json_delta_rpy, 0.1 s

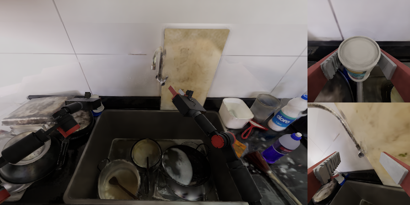R 621 -110 263, 90 43 9, 41 -73 -55, 70. L 701 358 127, 85 -3 -52, -3 -100 1, 55. Base. Head 0 44. Camera 105 0 671, 72 0 -69, 0 -100 0

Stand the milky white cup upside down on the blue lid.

{"right": {"grip": 1.00}, "left": {"position": {"x": 1.0, "y": 4.0, "z": -5.9}, "grip": 0.71}}
